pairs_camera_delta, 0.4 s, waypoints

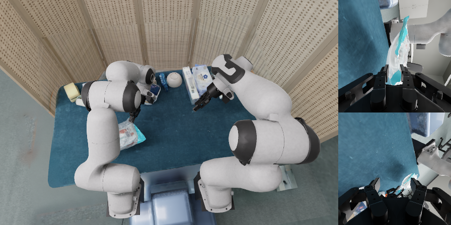R 145 -34 1041, -63 60 49, -25 44 -86, 63. L -217 43 1140, -31 94 -13, -10 -17 -98, 24. Camera 1173, 0 -46 -89

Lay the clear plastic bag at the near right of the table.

R: position x=-41 y=-1 z=+28 rotation rx=-12.8 ry=-8.2 rz=+18.4 grip=-1 | L: position x=+31 y=-27 z=-16 rotation rx=+0.2 ry=-7.7 rz=-21.3 grip=-24
